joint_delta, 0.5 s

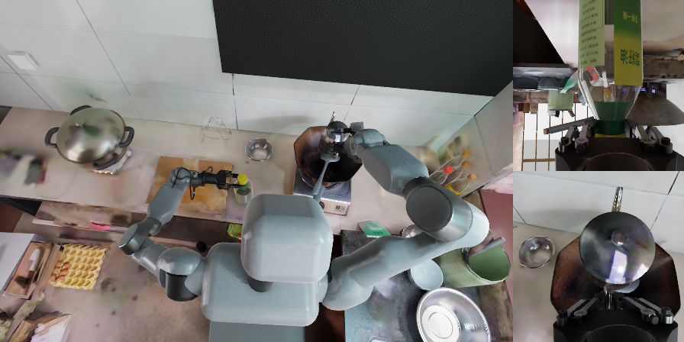R joints 102 63 -150 107 149 -29 0, 543 -293 385, 49 9 -87, 19 -98 1, 11. L joints 31 -45 12 -70 136 14 -73, 471 99 181, 4 -98 -18, 100 4 -1, 43. Camera -96 8 1368, 47 2 -88, 5 -100 0

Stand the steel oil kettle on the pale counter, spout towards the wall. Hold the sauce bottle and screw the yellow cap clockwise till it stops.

R510468483487474502500489 L481503533513475526508457
